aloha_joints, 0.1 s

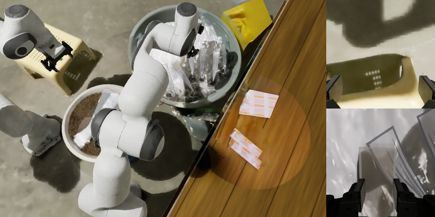R joints 18 31 -6 -78 1 118 -36, 733 -140 282, 15 0 -99, 5 -100 1, 31. L joints 0 -41 0 -154 0 113 46, 328 300 305, 0 1 -100, -100 2 0, 85. Camera 198 -389 1136, 25 19 -95, 58 -81 0
[0.002, -0.716, -0.005, -2.694, 0.008, 1.975, 0.801, 1.00, 0.308, 0.548, -0.108, -1.362, 0.020, 2.060, -0.628, 0.37]

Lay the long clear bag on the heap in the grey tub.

[0.002, -0.716, -0.005, -2.694, 0.008, 1.975, 0.801, 1.00, 0.295, 0.585, -0.094, -1.315, 0.055, 2.072, -0.633, 0.00]
